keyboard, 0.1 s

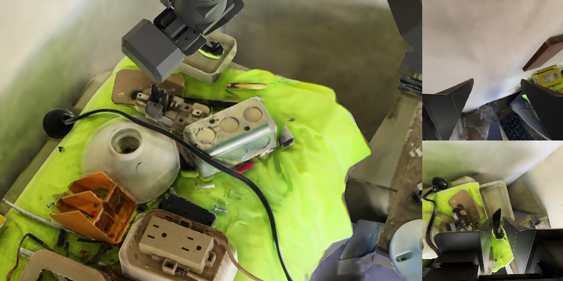R -31 736 615, -8 96 27, 70 -14 70, 17. L -489 514 9, -54 62 56, 73 2 68, 86. Camera 806, -2 84 54, 100 2 0

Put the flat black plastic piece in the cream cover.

R> a6 f3 w12 i1 q1 x5
